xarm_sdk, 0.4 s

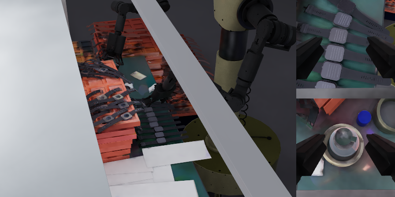R 676 -169 95, 30 30 -90, 71 -71 0, 57. L 501 145 75, 12 -56 -82, -98 -21 0, 63. Base. Camera 930 1878 1364, -18 -80 -58, -98 22 0
right.set_servo_cartesian([675.9, -169.1, 95.4, 179.8, -25.4, 45.3])
right.set_gripper_position(624)
left.set_servo_cartesian([501.3, 145.0, 75.3, -179.9, -34.9, -78.1])
left.set_gripper_position(686)
base.move(0.0, 0.0, 0.0)

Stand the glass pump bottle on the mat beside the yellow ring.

right.set_servo_cartesian([677.8, -164.0, 80.7, 179.9, -25.2, 45.3])
right.set_gripper_position(652)
left.set_servo_cartesian([501.3, 145.0, 75.3, -180.0, -34.9, -78.1])
left.set_gripper_position(705)
